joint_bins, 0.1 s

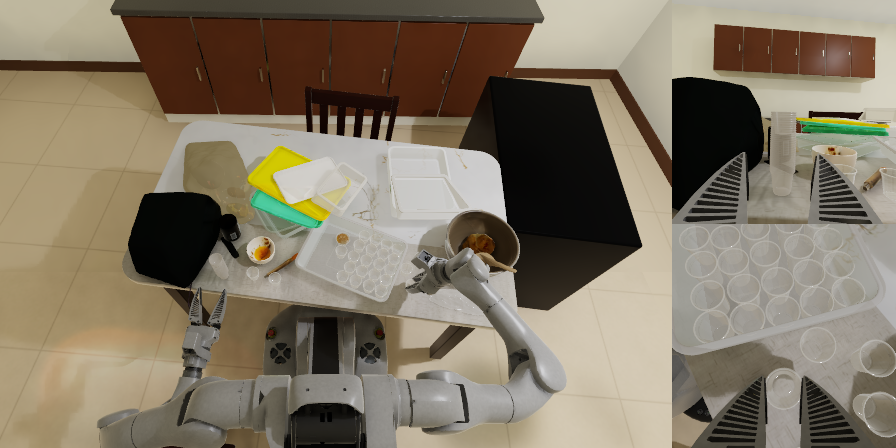R joints -82 -71 -6 -123 23 -69 53, 438 -303 44, 22 27 -94, 77 -63 0, 40. L joints 108 66 53 -79 -33 -78 38, 391 383 79, 99 -10 9, -10 -100 0, 75. Camera -97 4 1322, 52 -3 -85, -1 -100 3

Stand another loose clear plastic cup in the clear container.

128 128 129 128 128 128 128 83 128 128 128 128 128 128 128 161
